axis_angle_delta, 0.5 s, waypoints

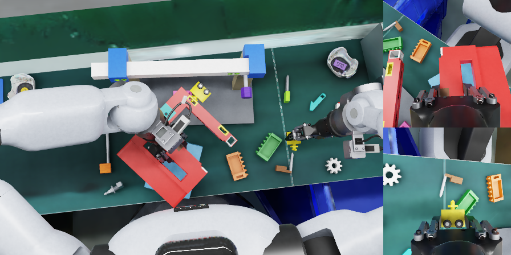R 262 -301 70, -3 38 -93, -2 93 38, 45. L 246 17 139, -25 -25 -94, -65 76 -3, 44. Camera 120 -3 1273, 17 -2 -99, -11 -99 0

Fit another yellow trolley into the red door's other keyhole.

right position: 2.9 6.6 2.8; rotation: 0.88 -0.31 -0.35 35.9; gripper: 0.0
left position: 0.0 0.0 0.0; gripper: 0.0
